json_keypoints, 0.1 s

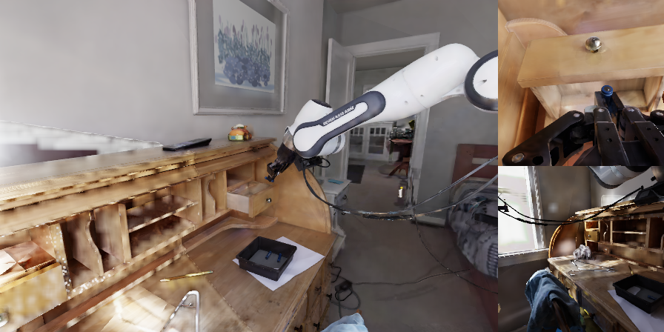R 818 11 290, 58 4 -81, -11 99 -3, 10. Camera 165 670 537, 75 -63 -21, -64 -77 -1
{"arm": {"points": [747.4, 6.3, 387.4, 819.3, -3.5, 290.6, 815.9, 26.3, 289.8]}}

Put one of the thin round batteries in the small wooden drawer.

{"arm": {"points": [826.7, -5.5, 380.5, 898.5, -6.0, 283.8, 895.4, 13.7, 283.5]}}
